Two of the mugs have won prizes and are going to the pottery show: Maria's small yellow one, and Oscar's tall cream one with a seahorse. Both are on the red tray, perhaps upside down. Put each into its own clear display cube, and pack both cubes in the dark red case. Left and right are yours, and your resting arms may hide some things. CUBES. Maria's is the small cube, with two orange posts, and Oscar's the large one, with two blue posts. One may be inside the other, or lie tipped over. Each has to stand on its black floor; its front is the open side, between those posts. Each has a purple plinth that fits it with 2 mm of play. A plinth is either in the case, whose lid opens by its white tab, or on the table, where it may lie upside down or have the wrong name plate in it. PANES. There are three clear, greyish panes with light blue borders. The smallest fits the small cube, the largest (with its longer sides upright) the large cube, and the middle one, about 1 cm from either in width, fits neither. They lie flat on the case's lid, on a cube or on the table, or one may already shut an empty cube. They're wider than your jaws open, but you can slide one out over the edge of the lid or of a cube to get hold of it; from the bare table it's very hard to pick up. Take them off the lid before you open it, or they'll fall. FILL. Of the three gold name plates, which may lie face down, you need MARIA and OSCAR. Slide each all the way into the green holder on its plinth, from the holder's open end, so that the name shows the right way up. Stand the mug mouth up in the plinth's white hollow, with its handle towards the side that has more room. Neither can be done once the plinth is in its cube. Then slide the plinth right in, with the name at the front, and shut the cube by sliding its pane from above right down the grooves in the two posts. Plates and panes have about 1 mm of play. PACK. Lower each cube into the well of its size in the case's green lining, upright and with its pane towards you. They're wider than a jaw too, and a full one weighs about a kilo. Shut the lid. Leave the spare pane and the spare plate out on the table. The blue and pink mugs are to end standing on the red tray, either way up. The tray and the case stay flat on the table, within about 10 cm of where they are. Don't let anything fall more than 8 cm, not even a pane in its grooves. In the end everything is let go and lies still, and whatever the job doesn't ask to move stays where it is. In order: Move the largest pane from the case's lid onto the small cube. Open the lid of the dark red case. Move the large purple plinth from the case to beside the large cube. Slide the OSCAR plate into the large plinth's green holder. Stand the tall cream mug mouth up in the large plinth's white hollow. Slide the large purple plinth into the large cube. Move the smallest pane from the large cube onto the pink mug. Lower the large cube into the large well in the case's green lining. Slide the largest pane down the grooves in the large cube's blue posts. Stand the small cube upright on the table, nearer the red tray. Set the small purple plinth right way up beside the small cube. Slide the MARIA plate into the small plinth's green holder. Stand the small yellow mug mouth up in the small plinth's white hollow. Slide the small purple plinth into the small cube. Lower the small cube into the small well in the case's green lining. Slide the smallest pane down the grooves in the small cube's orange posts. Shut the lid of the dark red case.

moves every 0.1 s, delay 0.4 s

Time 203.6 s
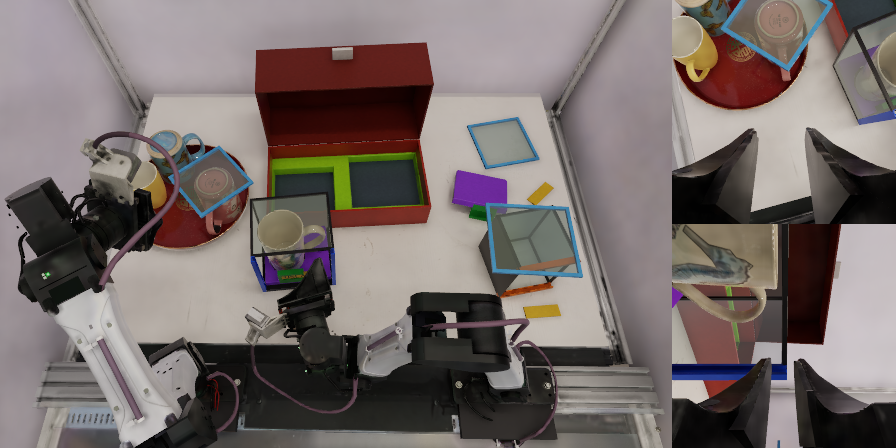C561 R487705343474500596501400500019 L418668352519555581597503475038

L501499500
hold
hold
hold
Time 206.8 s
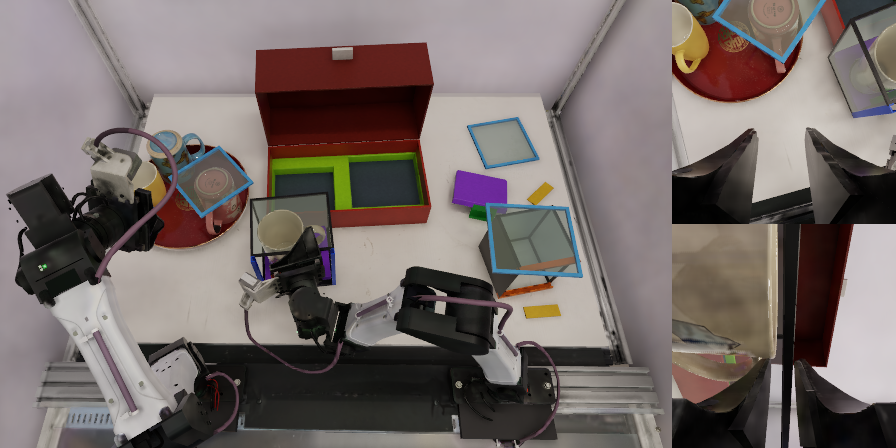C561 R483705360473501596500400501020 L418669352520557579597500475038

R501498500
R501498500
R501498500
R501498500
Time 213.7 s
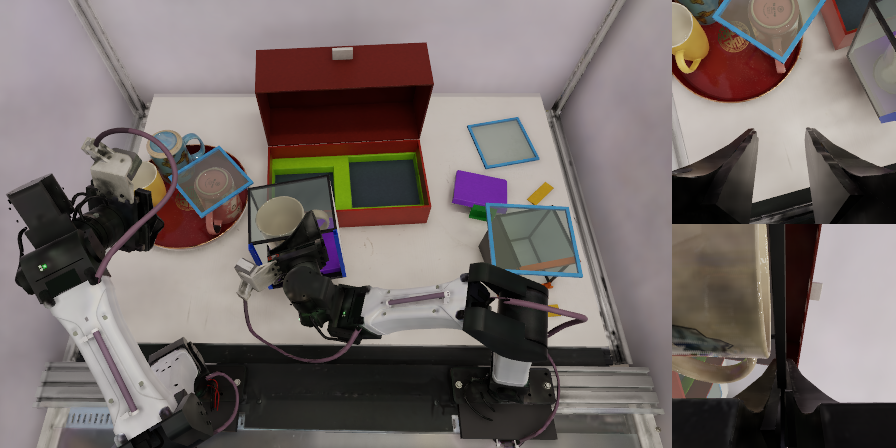C561 R485684360471506596494400505002 L418669352520557579597500475038

R493501502502497501499
R492500502502497503499
R492499502502497503499
R492499501502497504499
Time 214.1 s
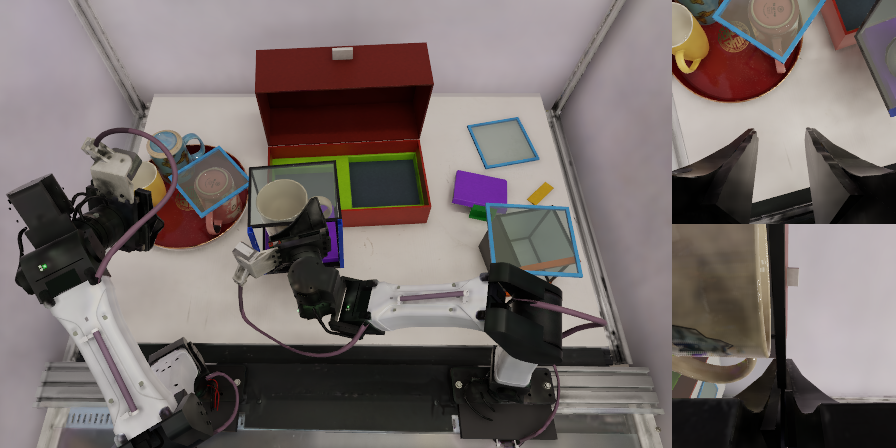C561 R487675360475502597500400502002 L418669352520557579597500475038

R492499501502497504499
R492499501502497504499
R492499501502497505499
R493501501501497504499
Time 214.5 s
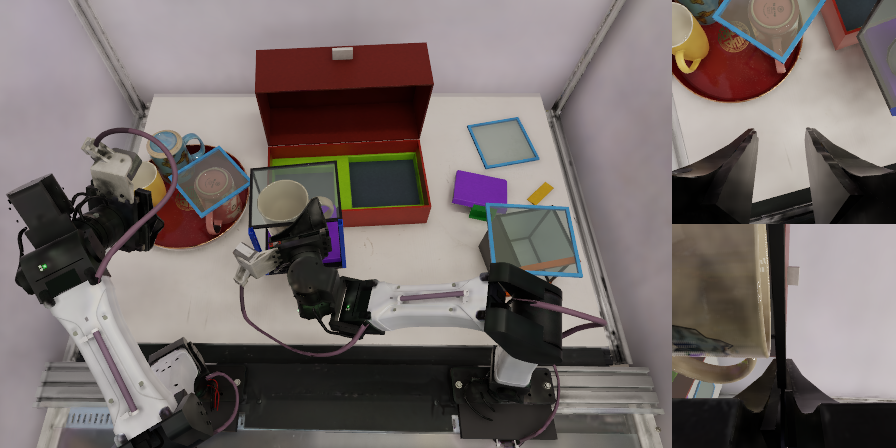C561 R487675360476502597498400502002 L418669352520557579597500475038

R494502500501498503499
R496502500
R498501500
hold
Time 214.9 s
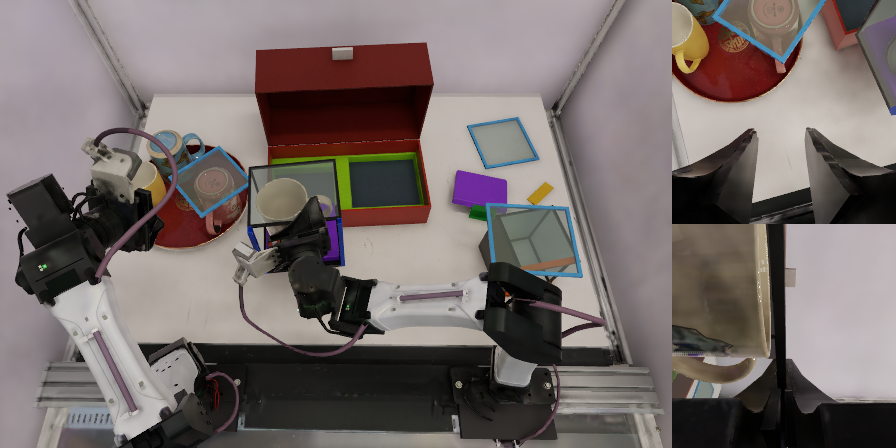C561 R487674360475501597500400501002 L418669352520557579597500475038

R501498499
R501498499
R501498499
R506499503501500503499
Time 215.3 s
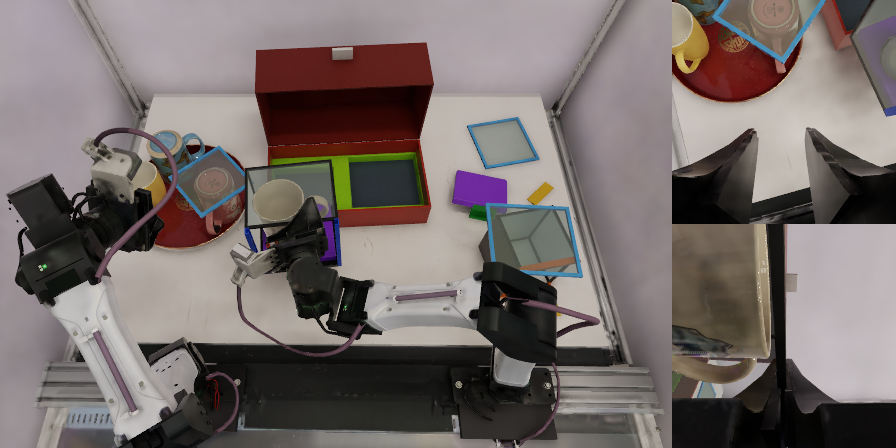C561 R485675360473501596500400501002 L418669352520557579597500475038

R511499507502499504499
R519498516502499504499
R527498522503499503499
R535495528503500502499
R540488529504500503499
R532481519504499506499
R532475517506499508499
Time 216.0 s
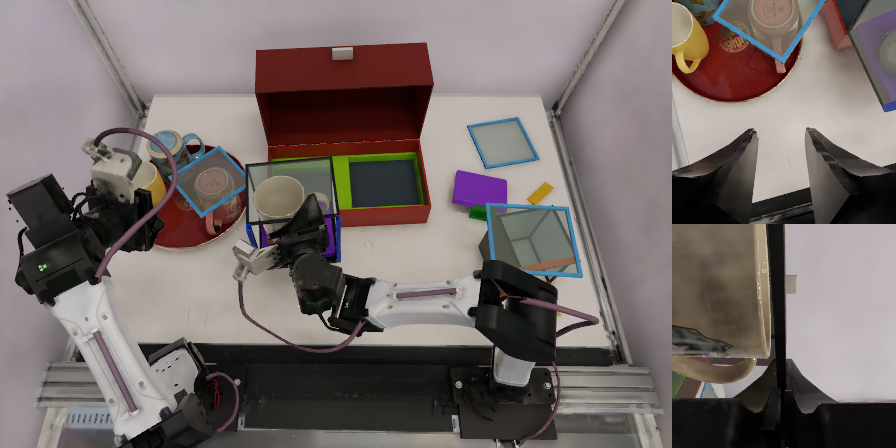C561 R486676363472499596502400500002 L418669352520557579597500475038

R531473517507498509499
R523477511506496509499
R526478515506497508499
R531479518506498507499
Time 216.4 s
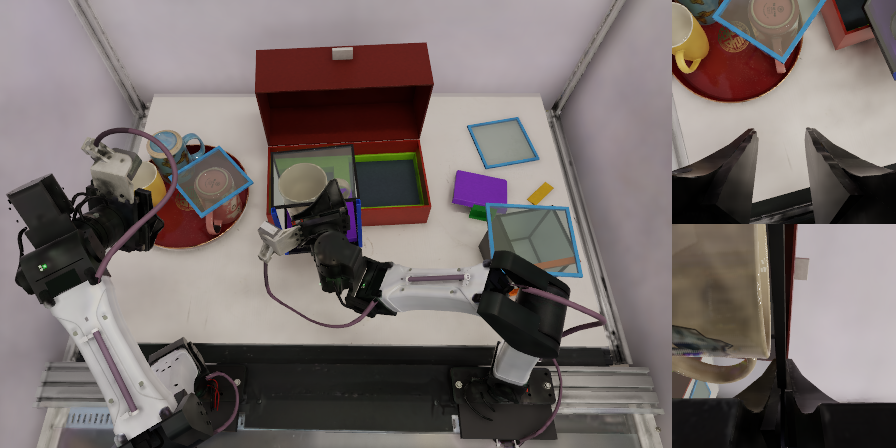C561 R498679375477501597497400500002 L418669352520557579597500475038

R526479513506498507499
R530477516507498508499
R531474517508498509499
R524474511508497510499
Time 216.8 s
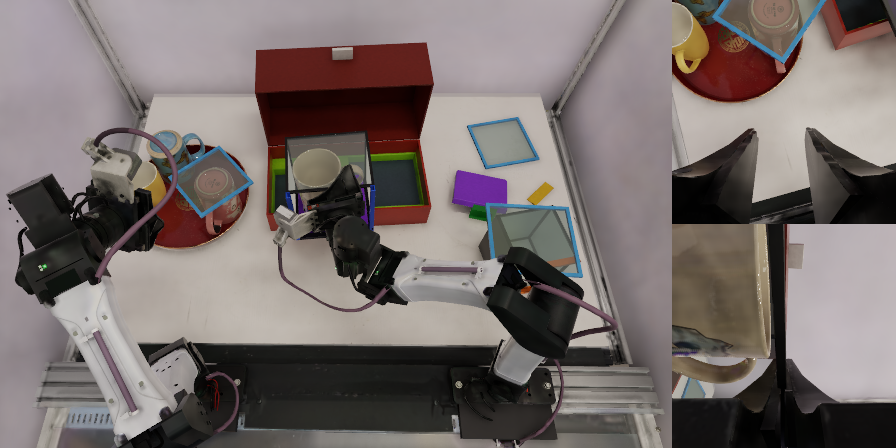C561 R503678380476499597499400499002 L418669352520557579597500475038

R528472514509498511499
R530470515509498512499
R524469510510496513499
R527470515510497512499
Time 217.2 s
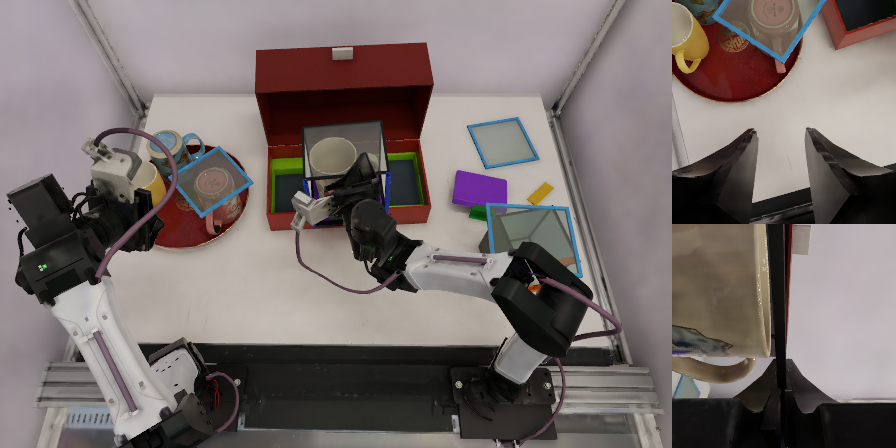C561 R511679388477499597498400499002 L418669352520557579597500475038

R527470518510498512499
R519470512510497511499
R521468514511497511499
R522467517512497511499
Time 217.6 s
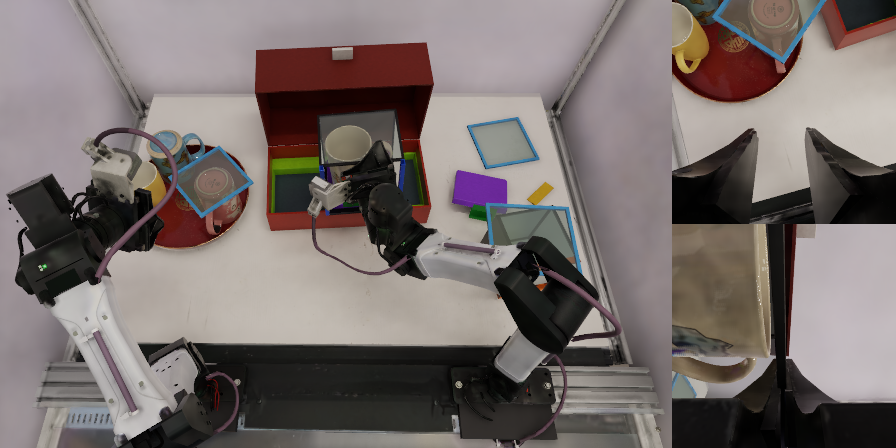C561 R519680396478500598498400499002 L418669352520557579597500475038

R520475520511497510499
R520482521510498509499
R512492517507499507499
R502498513504498505499
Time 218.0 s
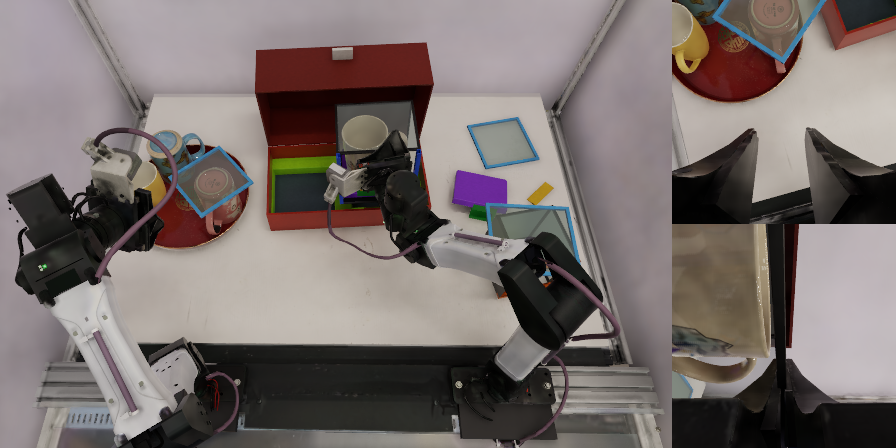C561 R527680403480500598499400499002 L418669352520557579597500475038

R494497508503497505499
R492494506504497504499
R492497508503497503499
R492500509502497502499
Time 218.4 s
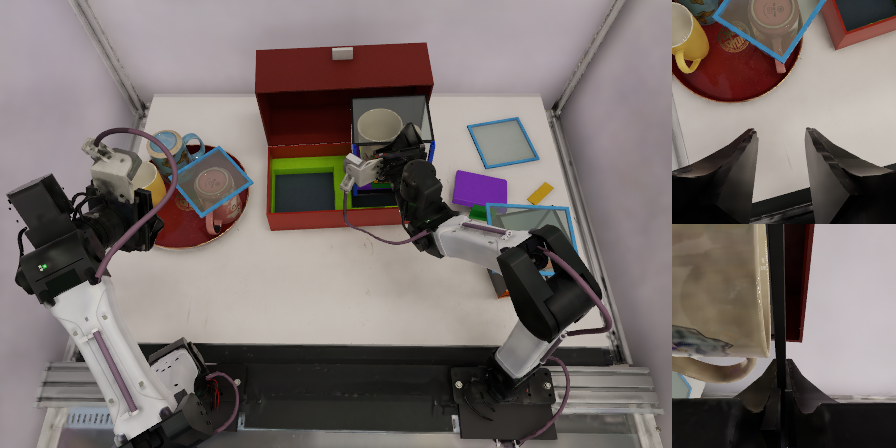C561 R535684410482502598498400502002 L418669352520557579597500475038

R494502507502497502499
R496505505502498503499
R498507503502498504499
R500509503502499504499
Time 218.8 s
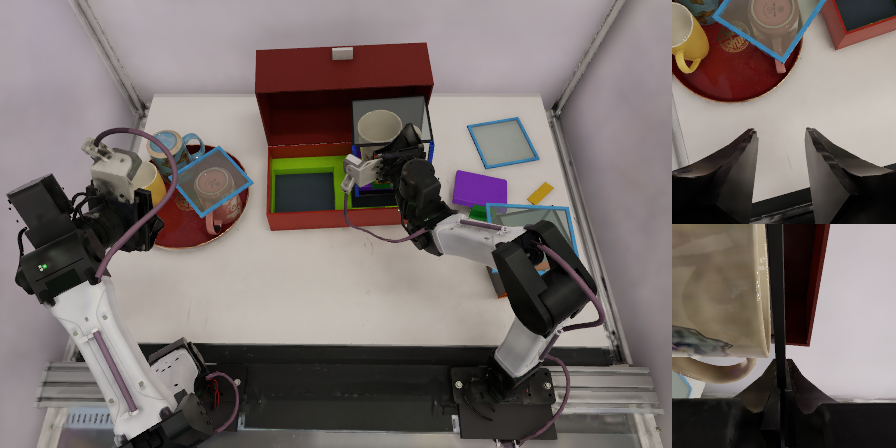C561 R534685411481502598496400501002 L418669352520557579597500475038

R500511502501499504499
R501509501501499505499
R501509501501499505499
R502505500502500505499
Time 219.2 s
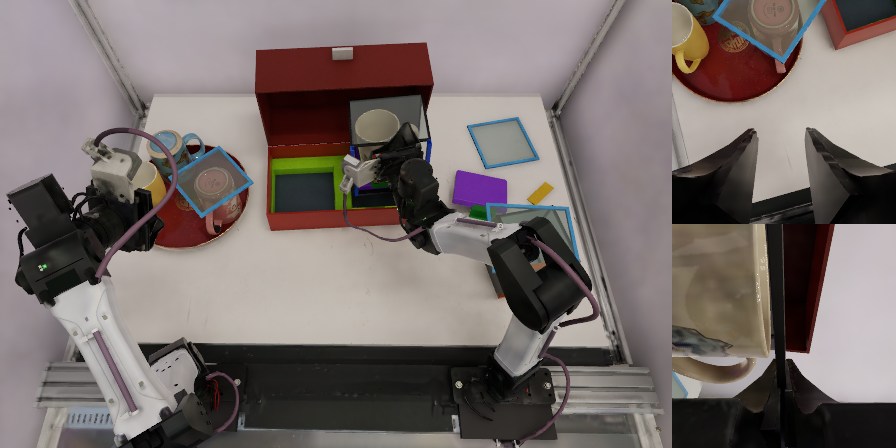C561 R533685412480501598495400500002 L418669352520557579597500475038

R503496498504500505499
R503489497505500506499
R503487497506500506499
R503487497506500506499
